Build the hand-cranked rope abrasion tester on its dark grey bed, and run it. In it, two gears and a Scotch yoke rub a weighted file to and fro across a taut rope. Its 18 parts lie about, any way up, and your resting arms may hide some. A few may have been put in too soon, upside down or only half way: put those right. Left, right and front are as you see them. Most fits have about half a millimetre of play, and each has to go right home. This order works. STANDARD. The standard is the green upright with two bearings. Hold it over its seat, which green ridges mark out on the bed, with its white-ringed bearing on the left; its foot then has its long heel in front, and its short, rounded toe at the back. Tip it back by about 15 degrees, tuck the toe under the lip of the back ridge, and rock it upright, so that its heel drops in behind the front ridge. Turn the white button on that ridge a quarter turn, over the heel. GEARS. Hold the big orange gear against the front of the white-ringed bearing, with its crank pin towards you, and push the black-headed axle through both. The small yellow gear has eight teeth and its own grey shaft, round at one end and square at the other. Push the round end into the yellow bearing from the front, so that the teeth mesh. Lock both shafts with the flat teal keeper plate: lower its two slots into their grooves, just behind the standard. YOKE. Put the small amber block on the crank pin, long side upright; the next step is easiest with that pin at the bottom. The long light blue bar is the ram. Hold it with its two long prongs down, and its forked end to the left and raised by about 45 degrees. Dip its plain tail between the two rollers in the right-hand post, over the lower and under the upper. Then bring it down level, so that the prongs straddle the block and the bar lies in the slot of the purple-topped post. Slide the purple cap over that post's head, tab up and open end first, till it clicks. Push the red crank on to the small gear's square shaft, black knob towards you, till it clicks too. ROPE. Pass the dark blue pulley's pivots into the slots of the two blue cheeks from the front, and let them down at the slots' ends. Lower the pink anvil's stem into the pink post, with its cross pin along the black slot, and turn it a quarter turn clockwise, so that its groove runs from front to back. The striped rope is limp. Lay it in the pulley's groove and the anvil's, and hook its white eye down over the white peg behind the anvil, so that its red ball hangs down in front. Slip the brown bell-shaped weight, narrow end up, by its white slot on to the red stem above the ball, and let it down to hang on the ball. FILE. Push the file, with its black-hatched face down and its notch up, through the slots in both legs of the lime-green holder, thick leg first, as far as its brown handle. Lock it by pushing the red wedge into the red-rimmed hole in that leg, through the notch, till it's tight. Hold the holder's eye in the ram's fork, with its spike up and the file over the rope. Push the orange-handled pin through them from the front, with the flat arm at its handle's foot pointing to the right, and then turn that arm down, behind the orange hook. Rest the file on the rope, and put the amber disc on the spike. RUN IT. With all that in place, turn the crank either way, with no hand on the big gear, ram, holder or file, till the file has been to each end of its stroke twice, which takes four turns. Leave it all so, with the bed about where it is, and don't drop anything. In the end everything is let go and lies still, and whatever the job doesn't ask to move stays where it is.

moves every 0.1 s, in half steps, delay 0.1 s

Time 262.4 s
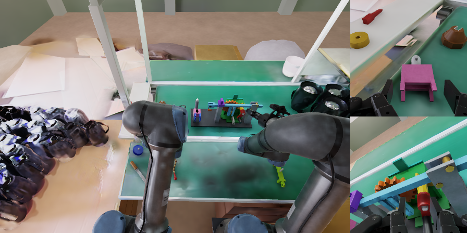C550 R603688418478543588586550497034 L469729438455553572585500553068

L488512521
L492508512500500500460
L495502505500500500460
L498500502500500500460
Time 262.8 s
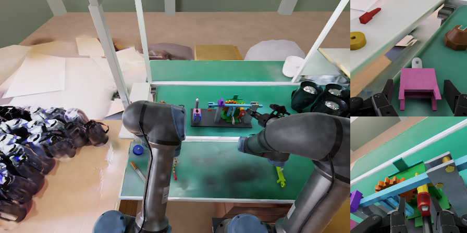C550 R603688418478543588586550497034 L468730440455553572585500553050

L498500502502500500460
L498500502502500500460
L498500500500500500460
L500500500498500500460
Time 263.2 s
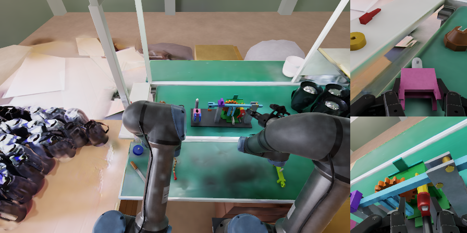C550 R603688418478543588586550497034 L468730440455553572585500553047

hold
hold
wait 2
L500480500
L500460500
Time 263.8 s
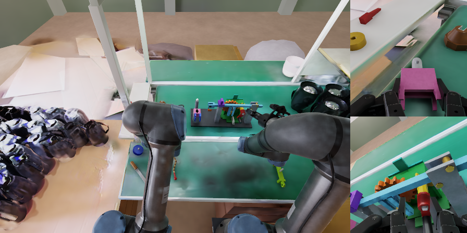C550 R603688418478543588586550497034 L468730440455554572585501553047

L500440500
L500438502
L500458500
L500480500
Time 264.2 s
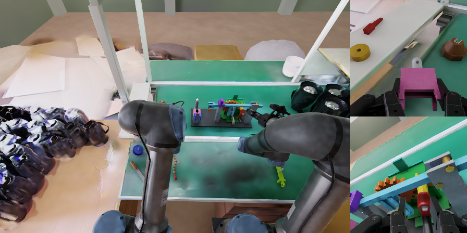C550 R603688418478543588586550497034 L468720440455554572585501553047

L500496500
L500496502
L500496502
L500496502
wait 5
R493502497498500502500
R482504492500500510500
R461510482498500521500
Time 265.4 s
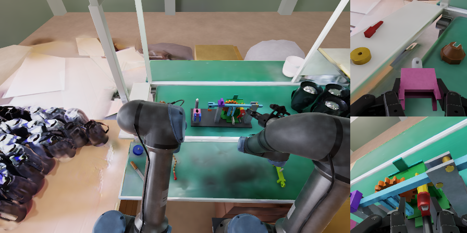C550 R602688417477542588585553497034 L468720441455553572585500553047

R441514471498502531500
R424520459496502540500
R414520449494502548500
R408518440493500553500
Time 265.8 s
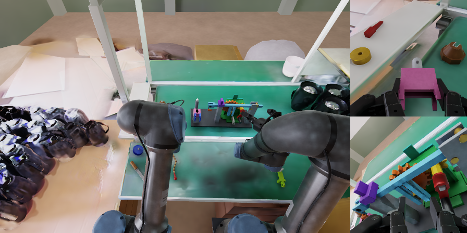C550 R591691411469538587571570495034 L468720441455553572585500553047

R404514432489498553500
R405510426489498553500
R410504423486496552500
R419502423486496550500
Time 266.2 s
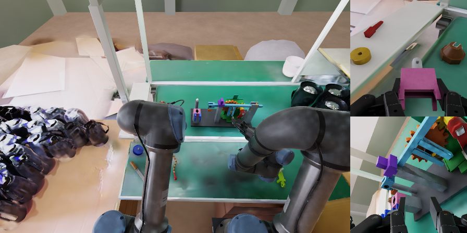C550 R572692396455530584541591489034 L468720441455553572585500553047

R428498429485496544500
R440498437485496536500
R455496452489496527500
R473498469493498516500
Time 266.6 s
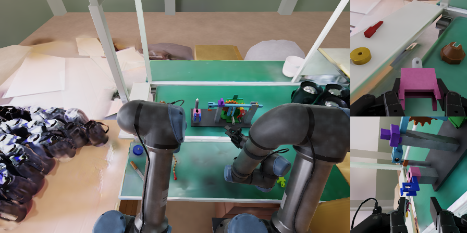C550 R563691386448527581523596483034 L468720441455553572585500553047

R487500486498498509500
R495500497
hold
hold
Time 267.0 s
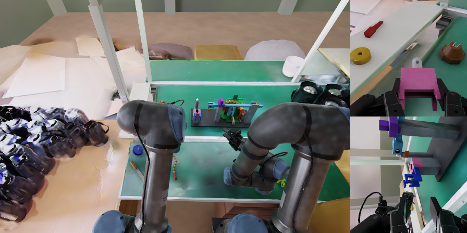C550 R561691384446526580519597482034 L468720441455553572585500553047

hold
L500498500502500498490
L502496502503498495490
L507492505506494489490
L512490508507492482490
L517484511507490476490
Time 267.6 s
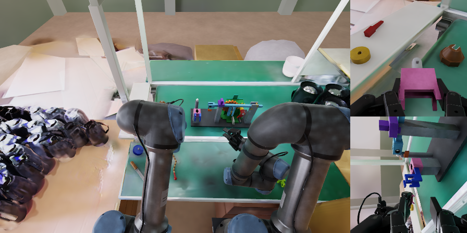C550 R561691384446526580519597482034 L469718442457554572583492556047

L519482512508486472490
L519476514511482467490
L522474516513480463490
L526470517514480458490
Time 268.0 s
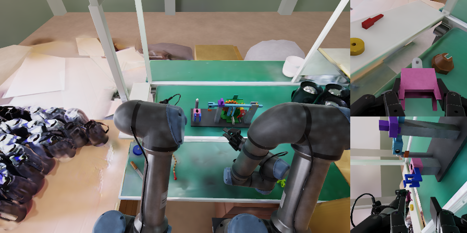C550 R561691384446526580519597482034 L473714444461558572572471563047

L528466517513476454490
L528464515513474452490
L529460512512470450490
L529460510512470450490
